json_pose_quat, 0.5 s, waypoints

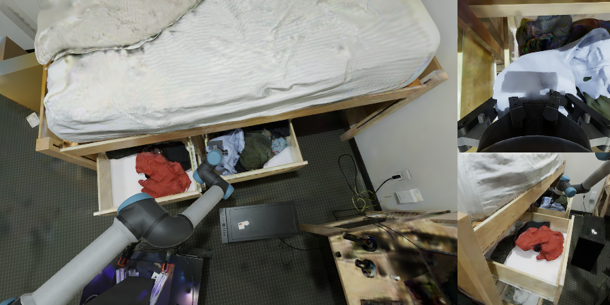R 802 -300 -471, 37 4 -93, 21 -98 4, 57. Camera 436 -408 799, 28 3 -96, 10 -99 0
{"arm": {"position": [0.802, -0.300, -0.471], "rotation": [0.002, -0.976, -0.105, -0.192], "gripper": 0.057}}

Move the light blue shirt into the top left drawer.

{"arm": {"position": [0.805, -0.298, -0.476], "rotation": [0.002, -0.976, -0.105, -0.191]}}
